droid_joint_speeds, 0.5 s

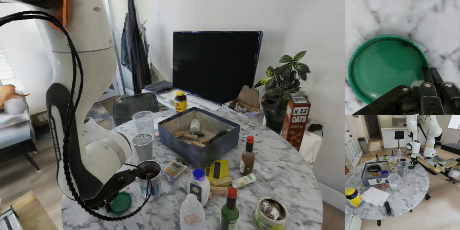R joints -17 29 10 -150 -114 176 25, 283 50 16, 1 1 -100, -98 19 -1, 4. Camera 136 -418 574, 66 59 -46, 64 -77 -7

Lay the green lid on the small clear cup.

[-0.01, -0.43, 0.07, -0.37, 0.94, 0.05, -0.85, 1.00]
